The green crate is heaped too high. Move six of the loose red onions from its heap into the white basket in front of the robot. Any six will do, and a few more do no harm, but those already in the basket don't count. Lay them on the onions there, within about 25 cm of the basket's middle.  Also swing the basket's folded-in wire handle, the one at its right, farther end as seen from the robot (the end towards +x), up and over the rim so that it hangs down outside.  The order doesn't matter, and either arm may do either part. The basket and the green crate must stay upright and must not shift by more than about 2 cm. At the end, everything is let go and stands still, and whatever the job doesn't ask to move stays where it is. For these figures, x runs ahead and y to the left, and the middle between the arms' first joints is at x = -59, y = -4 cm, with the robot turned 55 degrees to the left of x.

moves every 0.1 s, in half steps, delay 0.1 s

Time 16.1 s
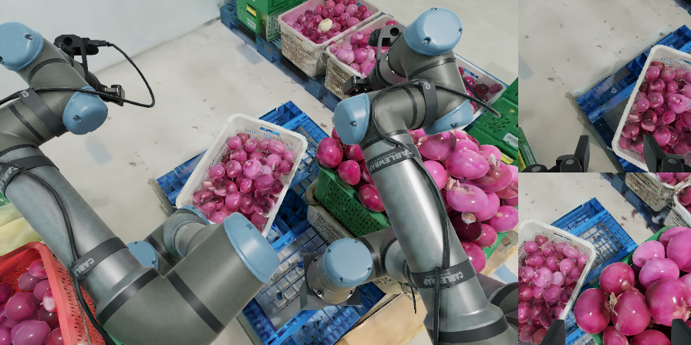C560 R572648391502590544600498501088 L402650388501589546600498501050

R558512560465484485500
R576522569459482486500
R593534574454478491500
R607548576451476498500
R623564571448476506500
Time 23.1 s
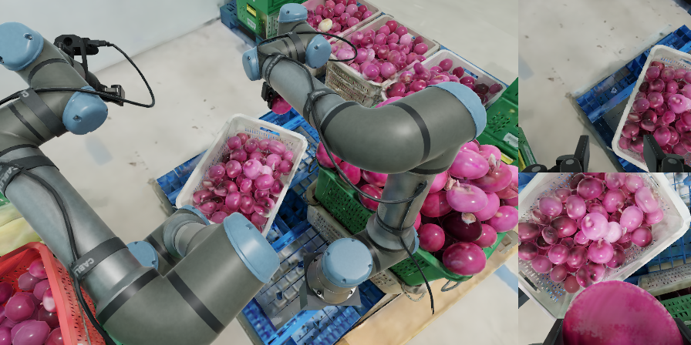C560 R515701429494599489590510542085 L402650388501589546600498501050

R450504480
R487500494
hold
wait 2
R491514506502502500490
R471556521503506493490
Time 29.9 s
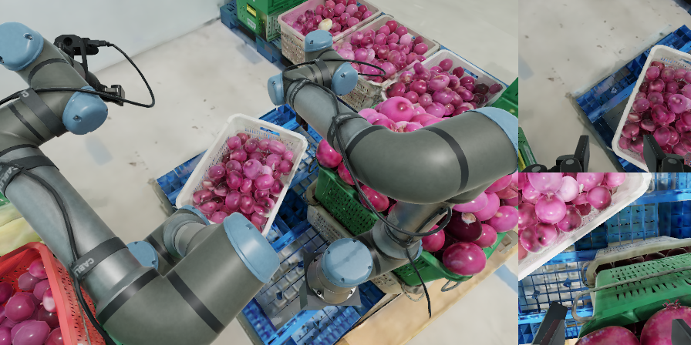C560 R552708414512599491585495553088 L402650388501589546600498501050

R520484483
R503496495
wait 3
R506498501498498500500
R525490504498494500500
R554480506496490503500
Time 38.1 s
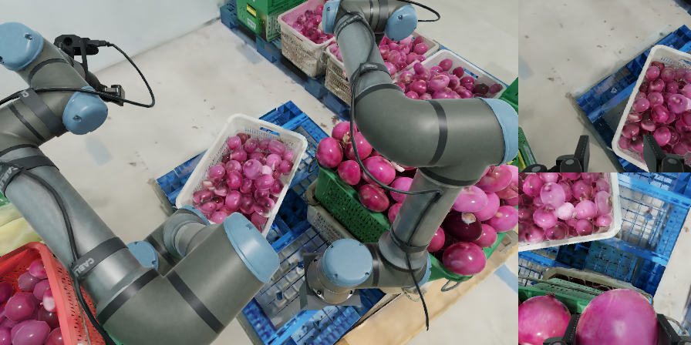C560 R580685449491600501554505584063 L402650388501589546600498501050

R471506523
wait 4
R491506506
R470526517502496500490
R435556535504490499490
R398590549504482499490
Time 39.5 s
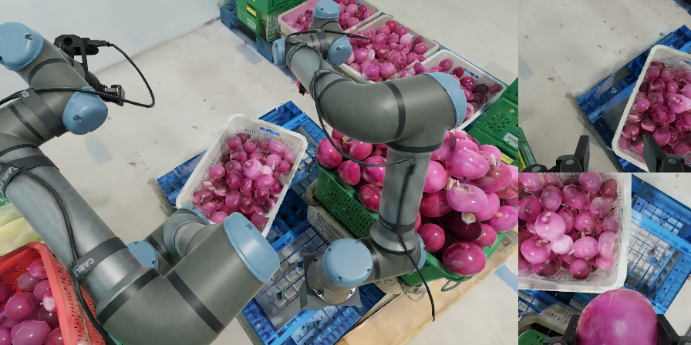C560 R539717466489599504534500594063 L402650388501589546600498501050

R261700477508460499490
R348630474504474499490
R349630455504474499490
R338640435506470501490
R354626438506474501490
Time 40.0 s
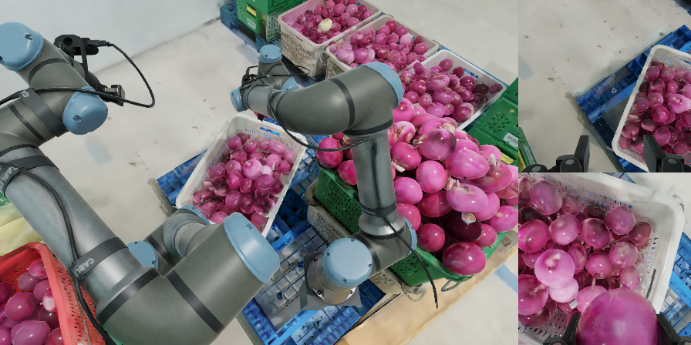C560 R496753462488599507510495599063 L402650388501589546600498501050

R371620426504474501490
R368626408506472501490
R328668363506462501490
R358648361506466501490
R385630364504470501490
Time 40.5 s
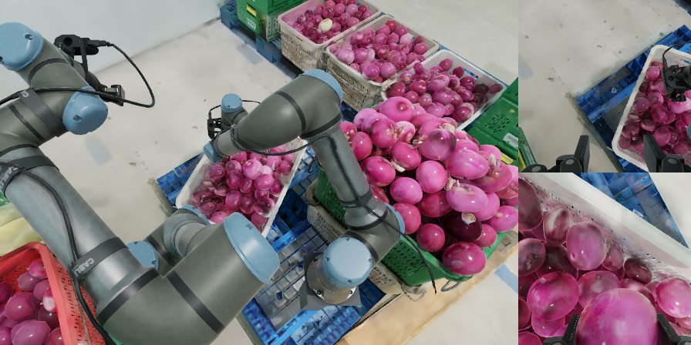C560 R461784440484598508486489598063 L402650388501589546600498501050

R411608376504474501490
R435586395504478501490
R456562418502484502490
R476538449502490502490
R490518477
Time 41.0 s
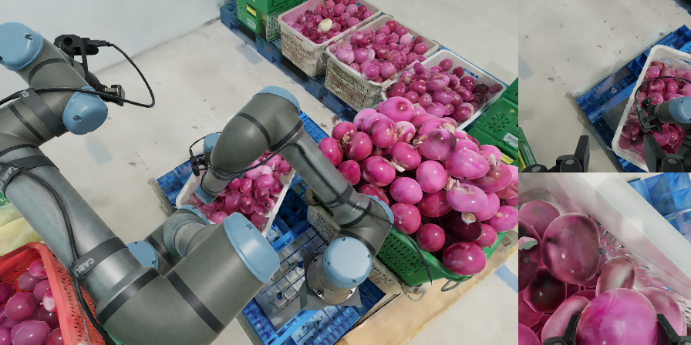C560 R444805416481598509469486594063 L402650388501589546600498501050

R499506492
hold
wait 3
R500510500
R496518501
R494524503
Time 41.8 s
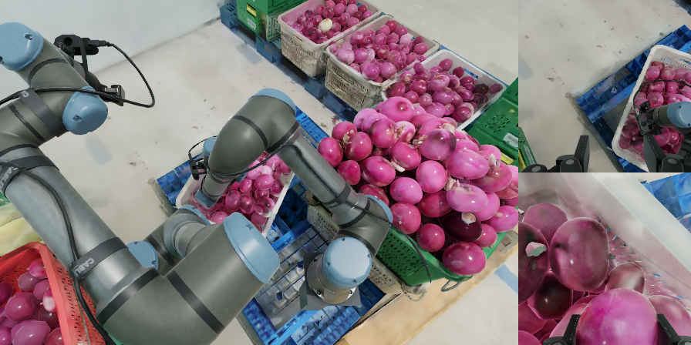C560 R443807414481598509467485593063 L402650388501589546600498501050

R493524505
R495522505
R497520505
R496516503
R496514503
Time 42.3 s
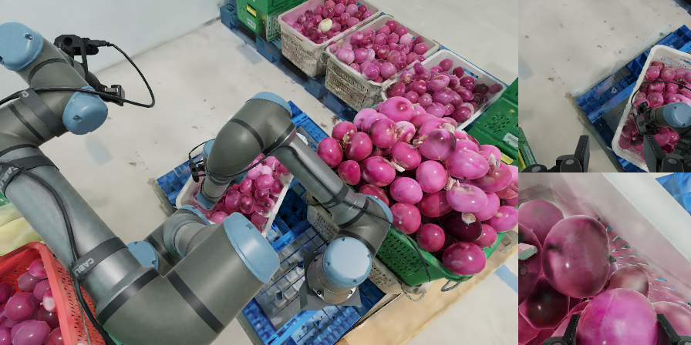C560 R442812415481598509467485593063 L402650388501589546600498501050

R498508502500500500516
R498502502500500500516
R498500502500500500516
R500500500500500500511
R502488500
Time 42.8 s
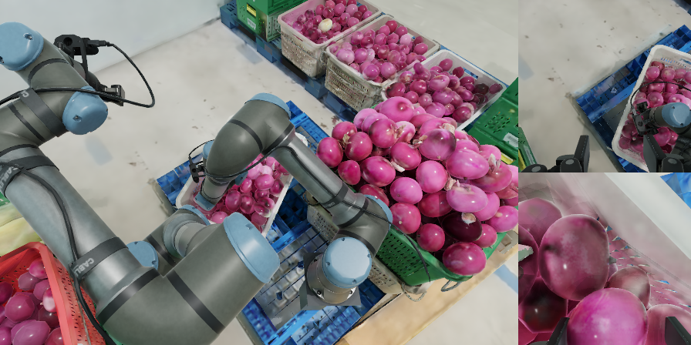C560 R442813415481598509467485593079 L402650388501589546600498501050

R502478500
R502466500
R502466500
R502466500500500500509
R500466500500500500509
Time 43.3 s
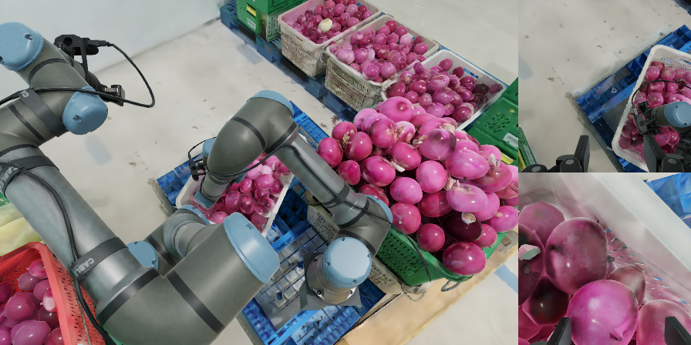C560 R443809415481598509467486593079 L402650388501589546600498501050

R500466502500500500508
R500464502
R500478502
R500488500
hold
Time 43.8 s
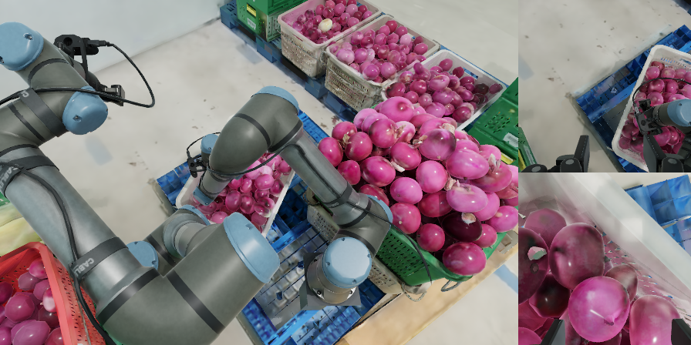C560 R442802415481598509467485593088 L402650388501589546600498501050

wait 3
R506494513500502500500
R519482546498510500500
R543462594494520501500
R571438643490532504500
R606414680488540504500
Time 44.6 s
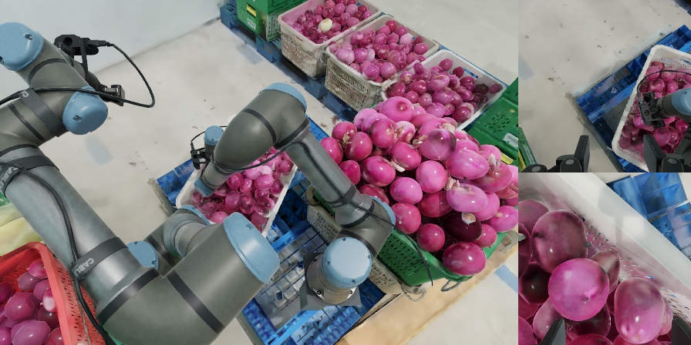C560 R448798425482598508475488596088 L402650388501589546600498501050

R646390703486548504500
R688366715485552506500
R634406639491536506500
R657396631491536508500
R699374628489542508500
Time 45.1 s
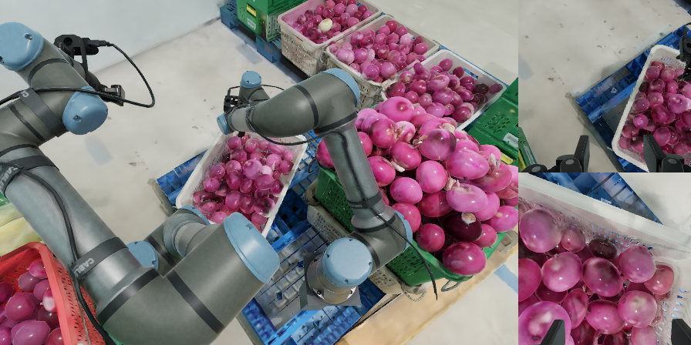C560 R479776465480598505508497600088 L402650388501589546600498501050

R681384619491538508500
R688382589493538507500
R717370575491540508500
R695382568493536507500
R683386542493532507500
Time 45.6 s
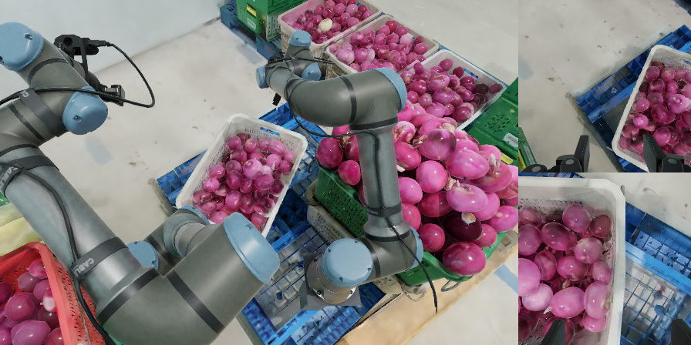C560 R526747488476597504539506592088 L402650388501589546600498501050

R684386523493532507500
R732358522493540509500
R675390504497530507500
R609432497499518504500
R548468498498508502500
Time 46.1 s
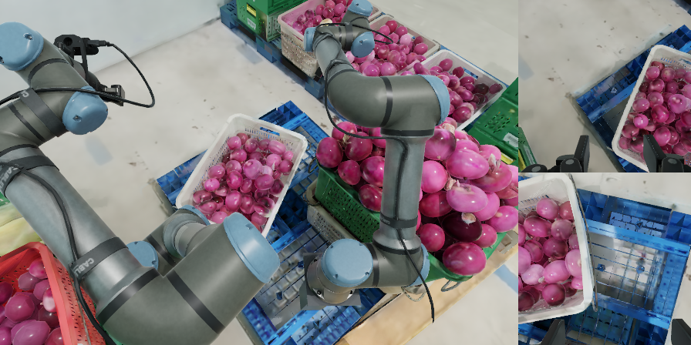C560 R566723492472596506559512580088 L402650388501589546600498501050

R510490500
R500496502
hold
hold
R516502497498504500500
R562500484492512501500
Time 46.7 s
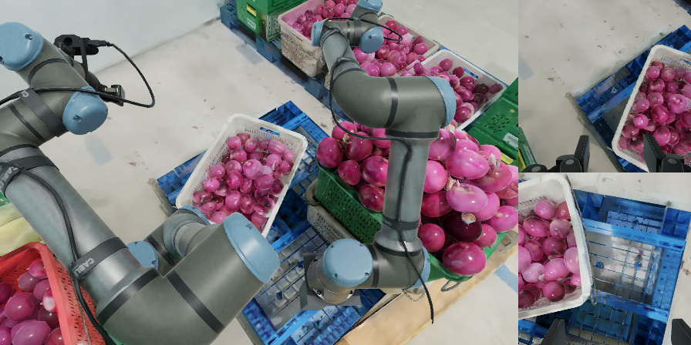C560 R570720492472596506561513578088 L402650388501589546600498501050

R628494463484526503500
R694488435476538504500
R740482403470550505500
R770476366465558508500
R679482403477540506500
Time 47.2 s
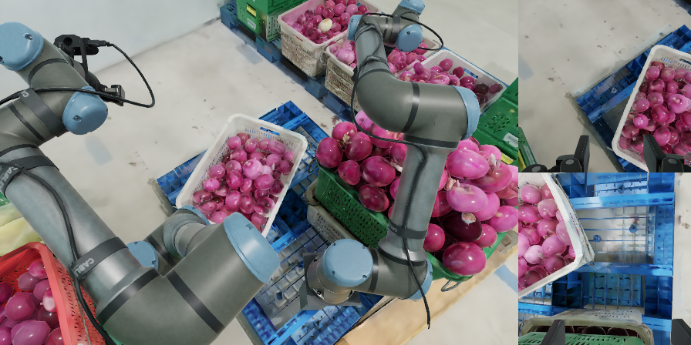C560 R606718478470595498578526557088 L402650388501589546600498501050

R681478380473542508500
R699470341470550513500
R678472358473546510500
R659468341474546512500
R656460313470550515500
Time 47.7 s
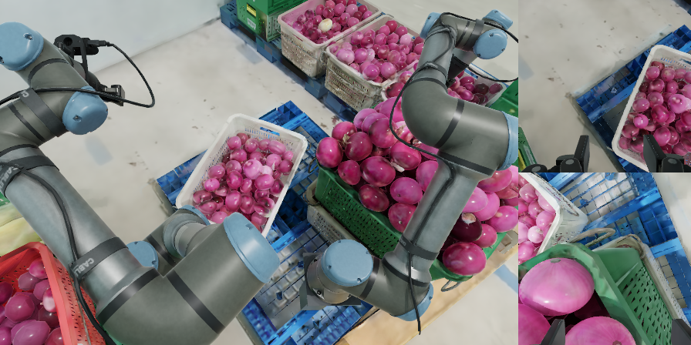C560 R649712448460591490589541519088 L402650388501589546600498501050

R643464331476544514500
R617462333478542516500
R603458321477544518500
R624442265469558521500
R588452302475548518500
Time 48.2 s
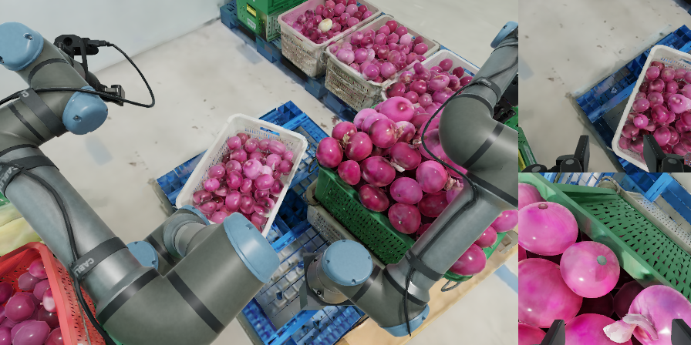C560 R679703406445583490582552476088 L402650388501589546600498501050

R559462349482536515500
R534476407491522509500
R514488459497508505500
R502496489
hold
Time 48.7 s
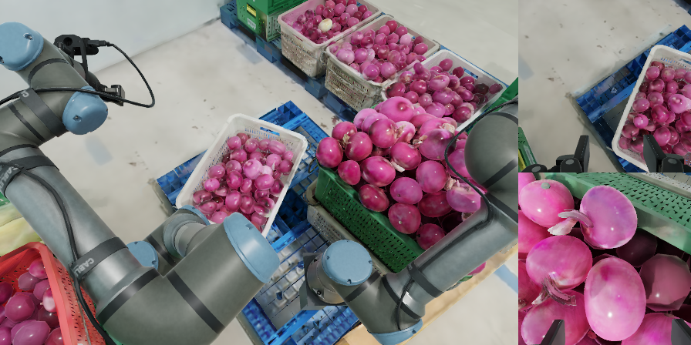C560 R690696380436577494570555455088 L402650388501589546600498501050

hold
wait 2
R494508501502498500494
R488518502504494501494
R482522501506492501495
R484520501508492501500
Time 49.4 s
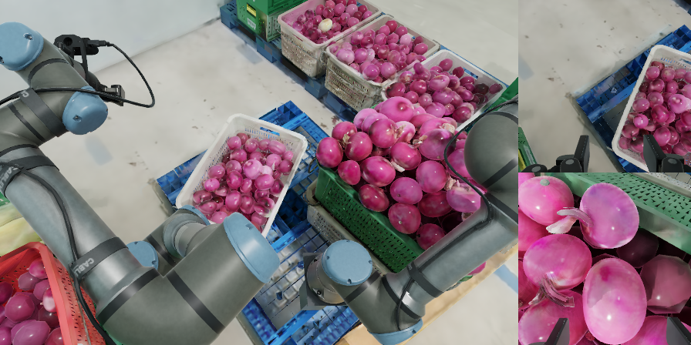C560 R688698380436576493571556457082 L402650388501589546600498501050

R484520501508492501500
R484520503508492501500
R484516503504494499500
R486512500
R490510500
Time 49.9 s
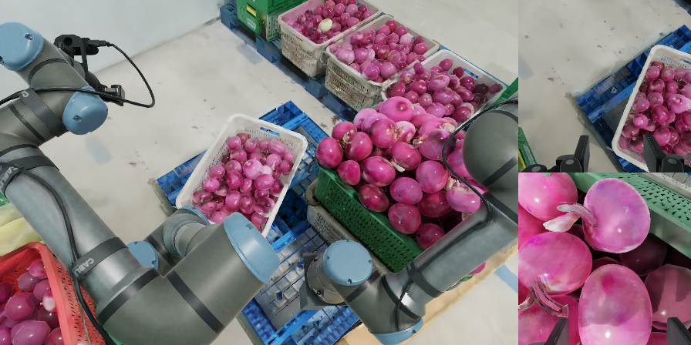C560 R685703380436576493573558464082 L402650388501589546600498501050

R489510498
R488512500
R486512498
R486514500
R486512500
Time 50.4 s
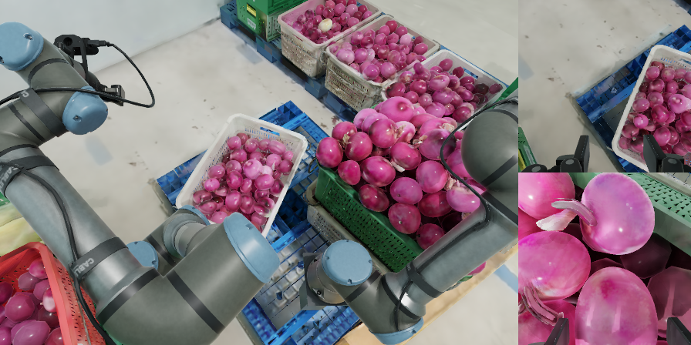C560 R682706379436577493573558464082 L402650388501589546600498501050

R488512500
R490510500
R492506499
R492504501
R494502501502500500460
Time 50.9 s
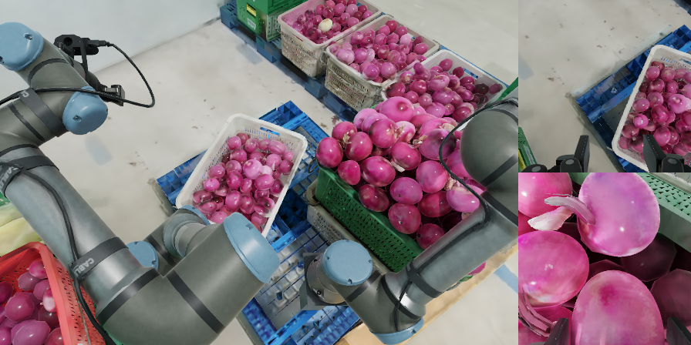C560 R680709379436577493573558464082 L402650388501589546600498501050

R498500502502500500460
R500498502500500500460
R500496500500500500460
R502492502500502500460
R501490504500500500460
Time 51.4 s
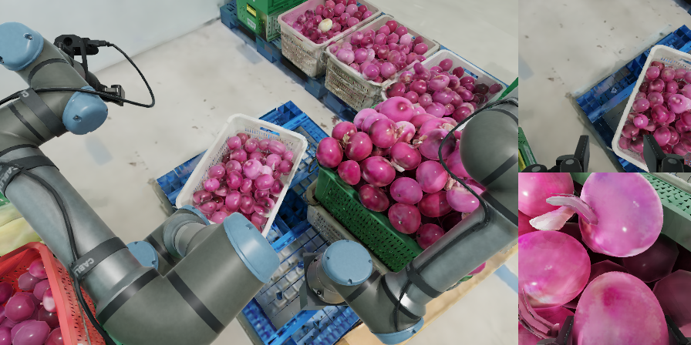C560 R679709379436577493573558464070 L402650388501589546600498501050

R505484505
R507484505
R507484505
R507484505
R509482507
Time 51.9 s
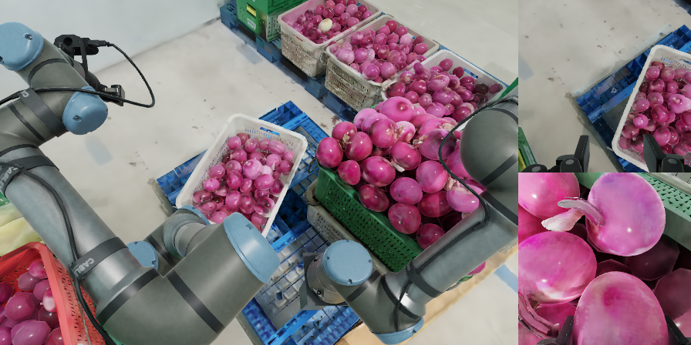C560 R680706380436577493573558464070 L402650388501589546600498501050

R509480507
R509474507
R507472505
R507468503
R502468502
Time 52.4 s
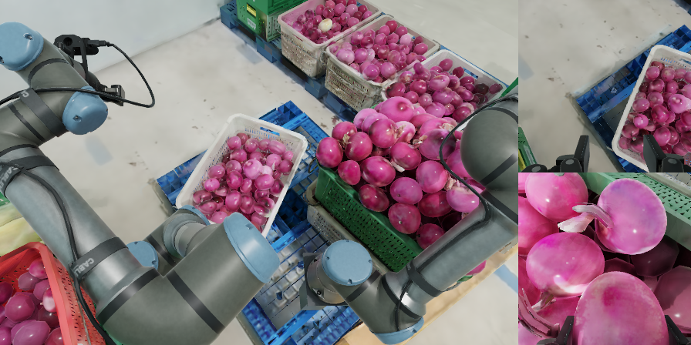C560 R682701382436577493573558464070 L402650388501589546600498501050

R502466500
R500468500
R500466500
R500468500
R502466500
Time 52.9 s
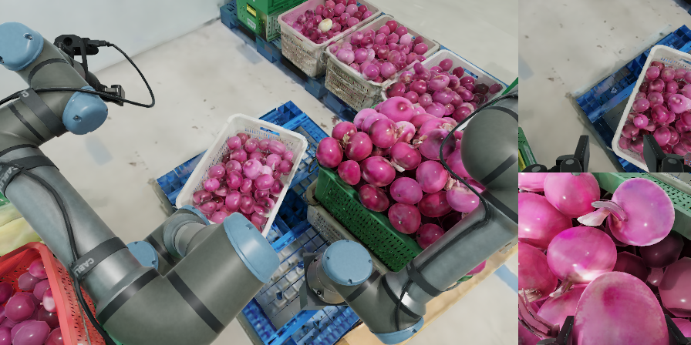C560 R682693382436577493573558464070 L402650388501589546600498501050

R502468500
R500478500
R500492500
hold
hold
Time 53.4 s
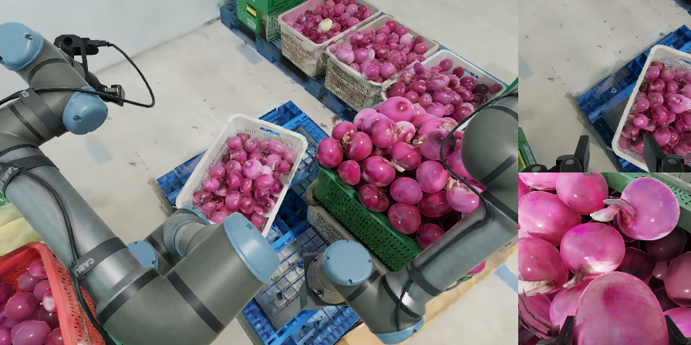C560 R682688382436577493573558464070 L402650388501589546600498501050

R492498515500500498490
R469490560500498490490
R429478623501494480490
R383462681505492471490
R338452714509490466490
R295440725515492465490
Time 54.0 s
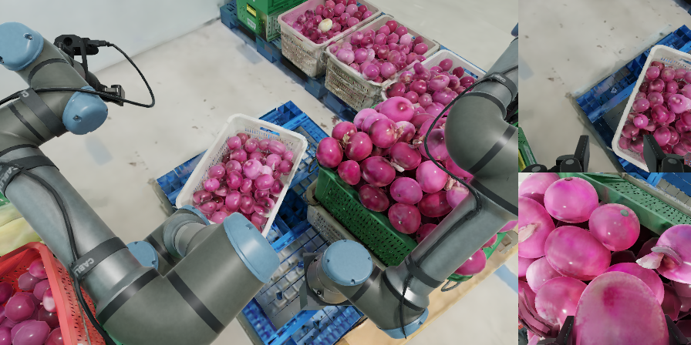C560 R668685405447584492582548468070 L402650388501589546600498501050

R355456645511494478490
R337452631515496479490
R310446630519496481490
R324450615518496485490
R336450587519496491490
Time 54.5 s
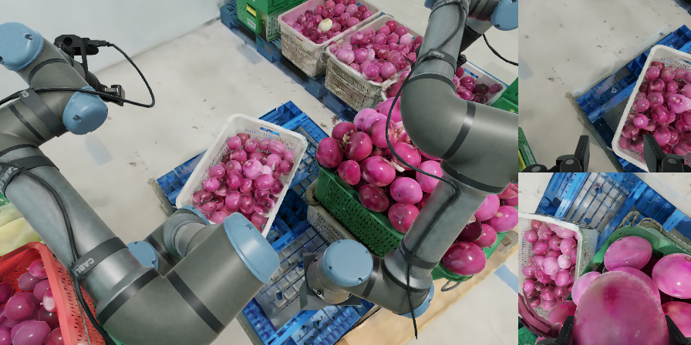C560 R627673442465594501591535477070 L402650388501589546600498501050

R337452571519496493490
R300442579521496493490
R373460541514498496490
R444482515506500499490
R486494502
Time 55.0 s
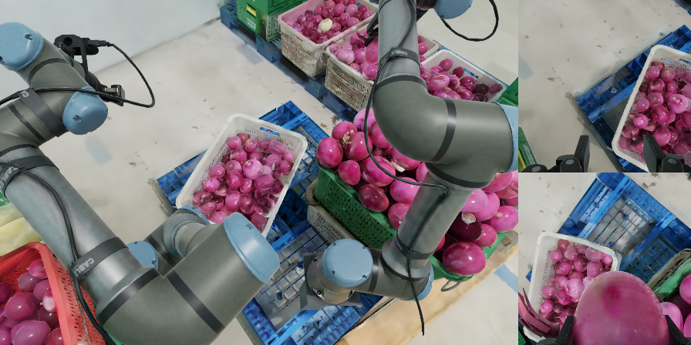C560 R594664456469594512593533483070 L402650388501589546600498501050

hold
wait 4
R491514508
R468558525495496497490
R430628546491492491490
R392700560483488484490
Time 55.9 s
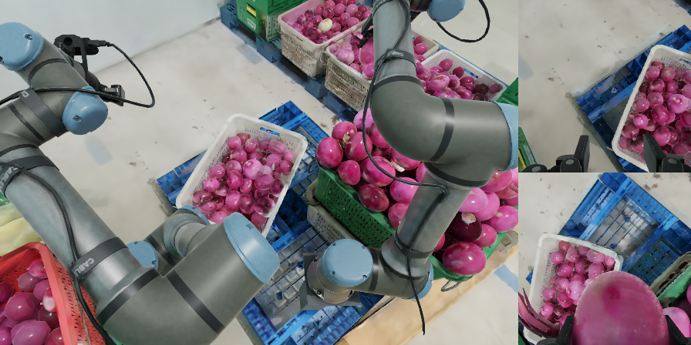C560 R589669459470595511594532484070 L402650388501589546600498501050

R359756555483488480490
R400678532488492486490
R385700512487490484490
R361736494486486478490
R373712490489486482490
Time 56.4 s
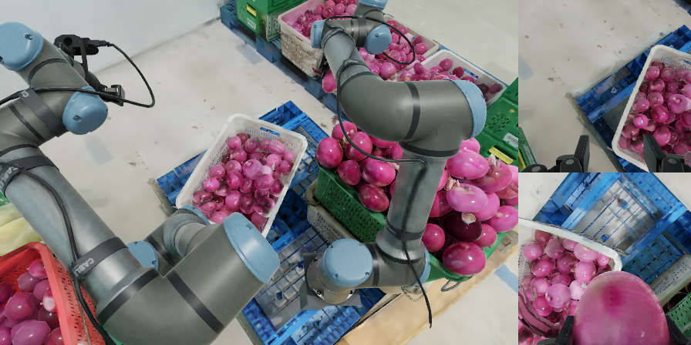C560 R564715468482598499598518489070 L402650388501589546600498501050

R379708465491486479490
R374724437492486477490
R387700437491488479490
R406680422495486479490
R416678406498486476490
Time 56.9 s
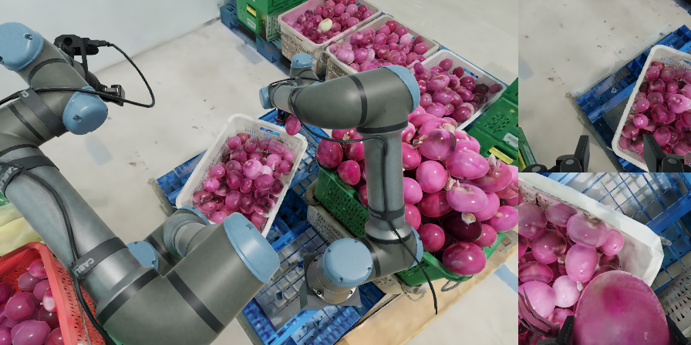C560 R536763458499600491600501499070 L402650388501589546600498501050

R401720364497480470490
R434672379500484476490
R460624401499488482490
R480574436500492488490
R493534469499496494490
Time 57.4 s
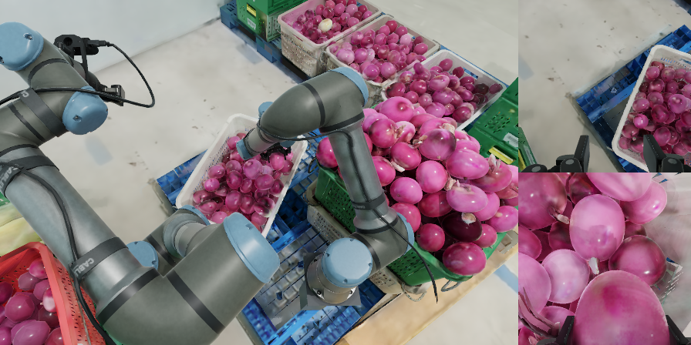C560 R520799434517598491598484510070 L402650388501589546600498501050

R498510490
R502504498
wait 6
R502510500
R502522500
R504530499
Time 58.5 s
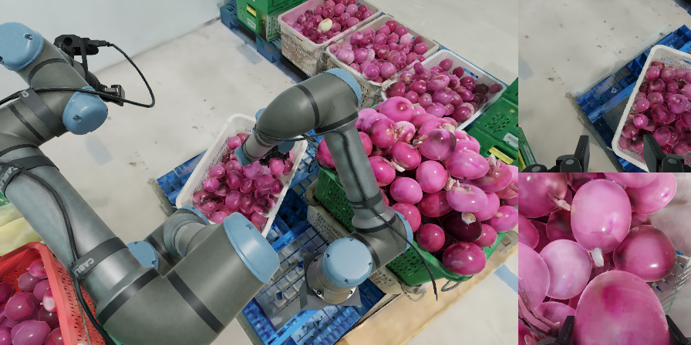C560 R520803432519598491598482512070 L402650388501589546600498501050

R504530499
R504524499
R502522500
R502516500
R502514500
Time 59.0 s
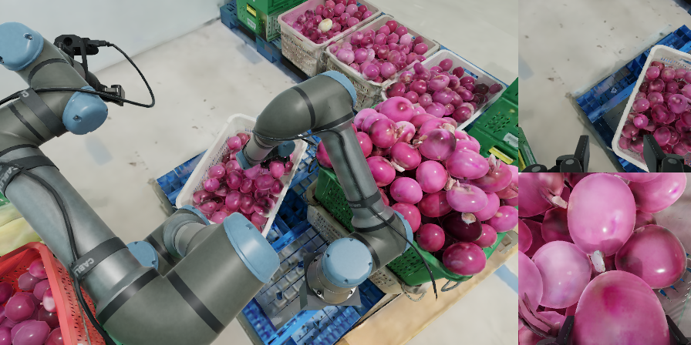C560 R521809431519598491598482512070 L402650388501589546600498501050

R500506502502500500516
R500504502502500500516
R500500502502500500516
R500500498500500500511
R500490498
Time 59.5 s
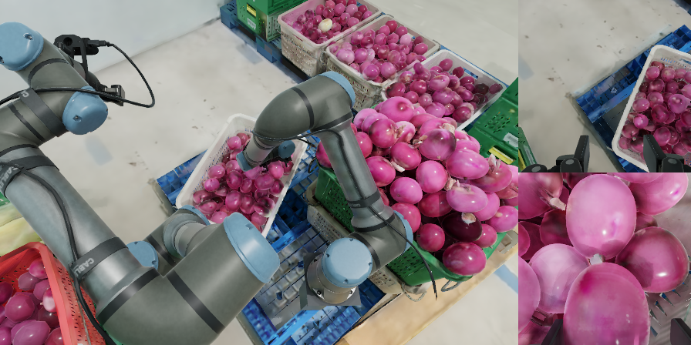C560 R521810432519598492598482512086 L402650388501589546600498501050

R498478498
R496468501
R494466501
R496466501
R498466498
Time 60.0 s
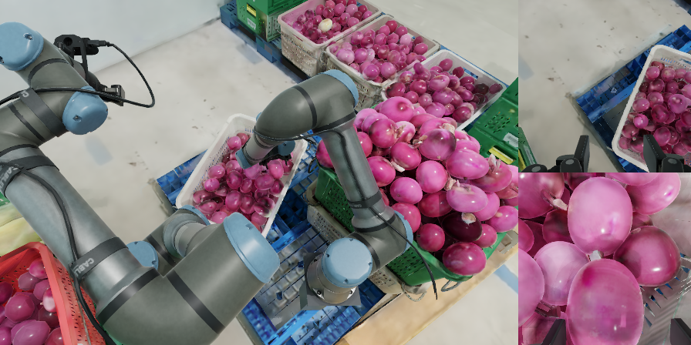C560 R520805432519598491598482512086 L402650388501589546600498501050

R500464500
R500466500
R498478500
R498490500
hold
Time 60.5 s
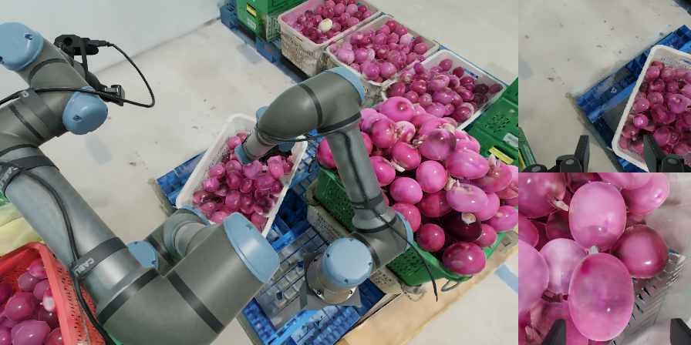C560 R520799432519598492598482512086 L402650388501589546600498501050

hold
R508482511502506502500
R535436539504522501500
R579368574511544504500
R628294603517566505500
R681236603523584504500
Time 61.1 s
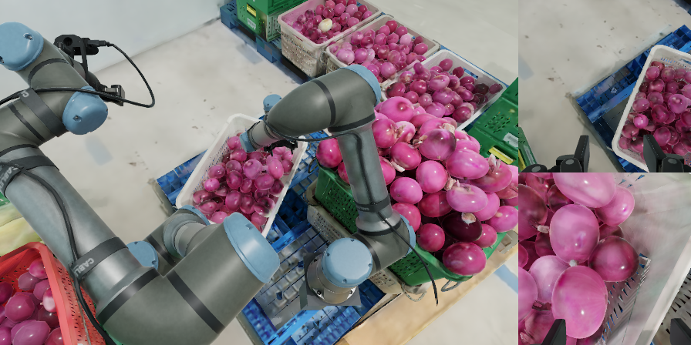C560 R529785440517598492598483494086 L402650388501589546600498501050

R630310564517560503500
R658288539517564503500
R698248507519576505500
R679270506517568503500
R678274463519568503500
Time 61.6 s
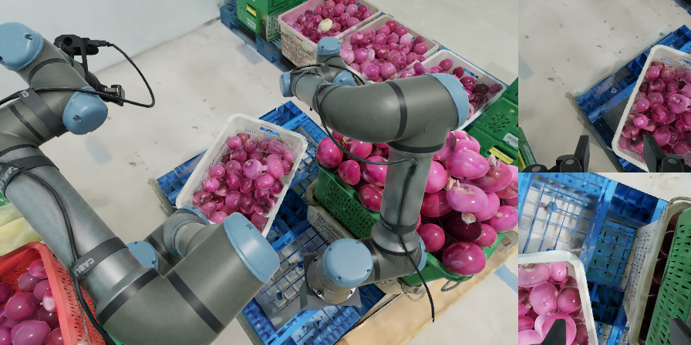C560 R569731452511599499579491439086 L402650388501589546600498501050

R688260421519572503500
R669282428519564503500
R637312407515556504500
R620330390512554502500
R608348402512548502500
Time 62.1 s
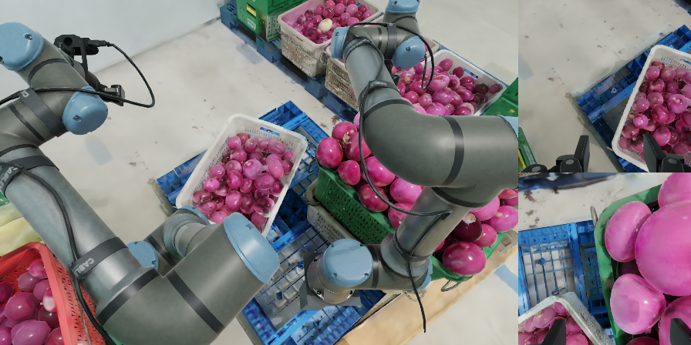C560 R603686436510599506542501409086 L402650388501589546600498501050

R570392420510534500500
R542436447506522501500
R535444454504518501500
R506486489
hold
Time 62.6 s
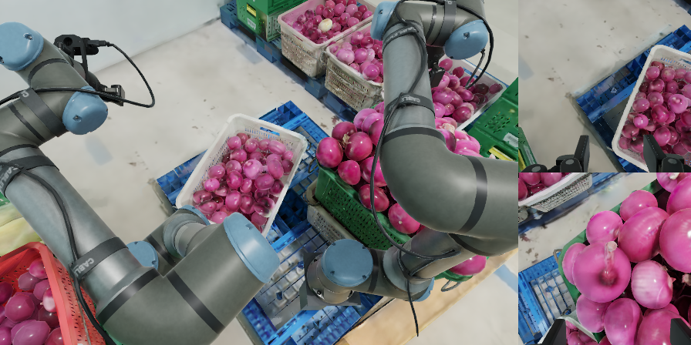C560 R618665421511599509519507402086 L402650388501589546600498501050

hold
hold
R520500474502508500500
R570504406504532501500
R622512312509562505500
R640524239511584506500
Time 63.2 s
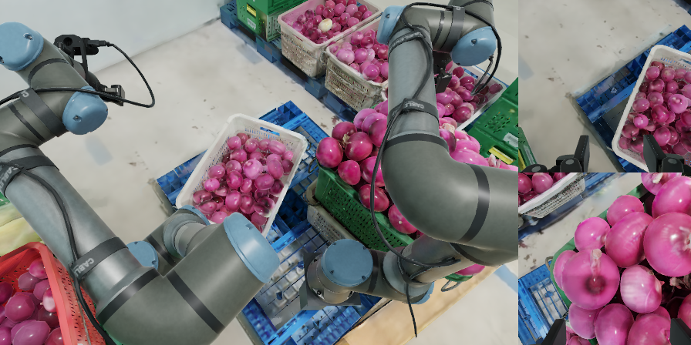C560 R625665411512599510508509401086 L402650388501589546600498501050

R588520316509556505500
R564526318507556503500
R546528331509552503500
R542532321507556503500
R515514419504526501500
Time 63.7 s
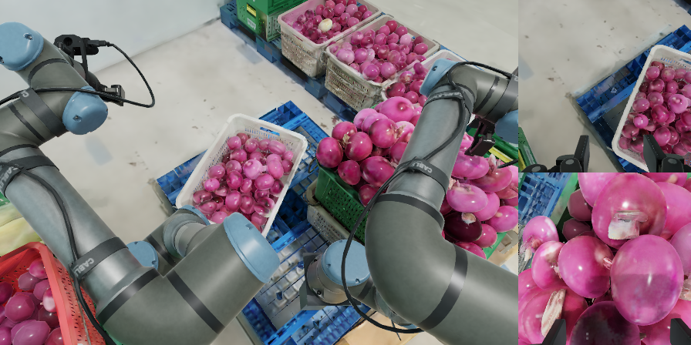C560 R645671364513599510459515410086 L402650388501589546600498501050

R503504479500508500500
hold
hold
hold
hold
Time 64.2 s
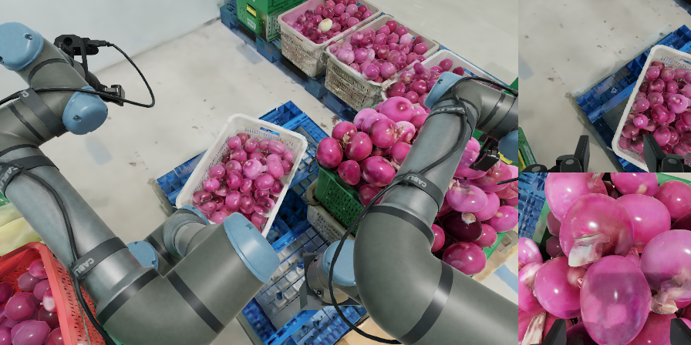C560 R646672358514599510452515414086 L402650388501589546600498501050

R500512500
R504522501
R507528503
R507528503
R506530501
R506530501
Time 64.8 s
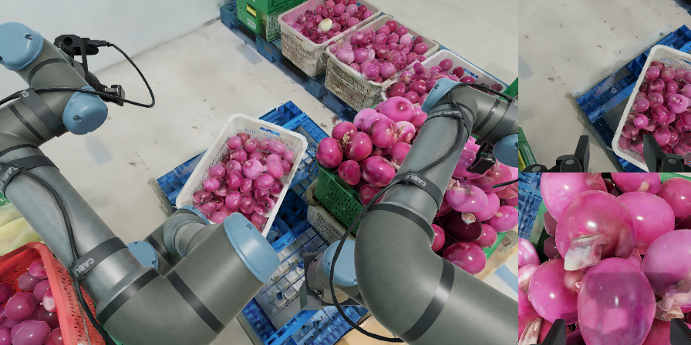C560 R646677358514599510452515414086 L402650388501589546600498501050

R506526501
R504520501
R502518502
R502516502
R502520502
